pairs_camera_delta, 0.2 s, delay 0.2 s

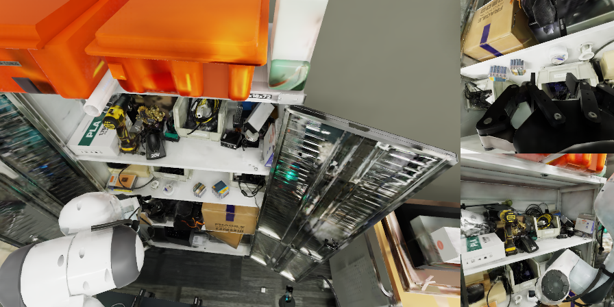R -357 221 1070, 38 -2 92, -84 -42 34, 54. Camera 1122, 0 -62 -79

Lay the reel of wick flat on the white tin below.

position x=-1 y=+1 z=-4 rotation rx=+0.2 ry=+0.1 rz=+1.2 grip=-1
